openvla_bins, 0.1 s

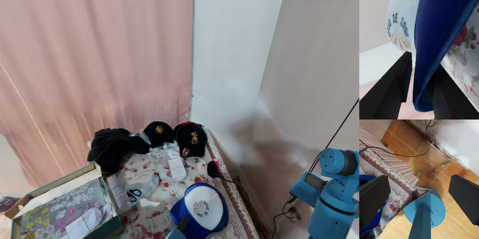R 428 308 593, 1 67 74, 73 50 -47, 72. L 19 408 681, 54 -39 75, -32 73 61, 14. Base. Camera 804, -1 -84 -54

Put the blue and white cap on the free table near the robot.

128 128 128 128 128 128 255 128 128 128 128 128 128 194 128 128 128
